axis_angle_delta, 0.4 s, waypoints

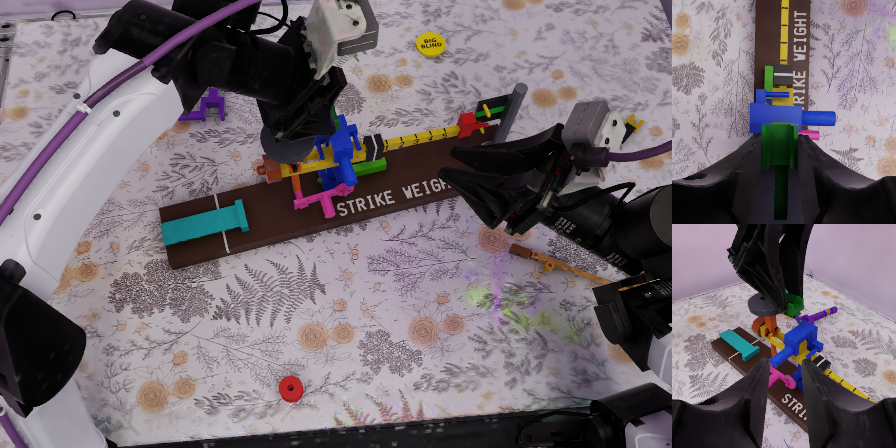R 266 -124 265, 56 81 17, 83 -56 0, 26. L 362 5 228, 17 -73 -66, -98 -22 -1, 24. Camera -47 19 813, 42 -2 -91, -7 -100 -1

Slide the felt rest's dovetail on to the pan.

right position: -0.1 0.0 0.0; rotation: 0.47 0.83 -0.29 0.1; gripper: 2.6
left position: -0.1 0.5 0.1; rotation: -0.63 -0.55 -0.55 1.2; gripper: 0.0
